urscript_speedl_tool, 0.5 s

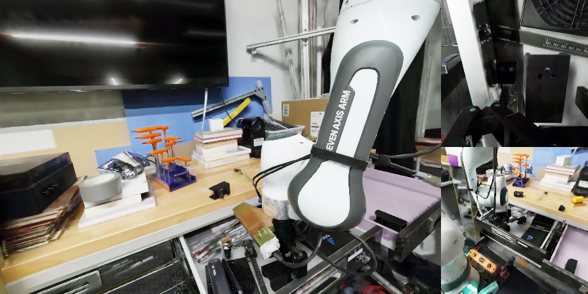R 125 414 371, 0 100 0, -32 0 95, 72. Camera 657, -2 23 97, 100 7 0

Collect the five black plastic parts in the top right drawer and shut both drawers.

speedl(in_tool([0.000, -0.002, 0.000, 0.01, 0.00, 0.00]), a=5)
rq_move(101)
